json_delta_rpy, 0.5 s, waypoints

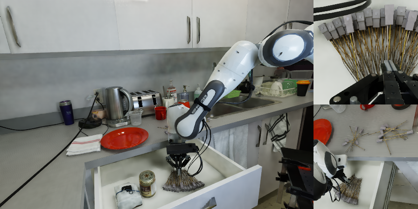R 636 105 -142, -7 11 -99, 86 50 -1, 1. Camera 368 707 383, 51 -83 -24, -86 -51 -7

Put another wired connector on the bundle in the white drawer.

{"arm": {"position": {"x": 0.6, "y": -5.1, "z": -3.7}, "rotation": {"roll": -0.7, "pitch": -0.4, "yaw": -1.3}, "grip": 0.00}}
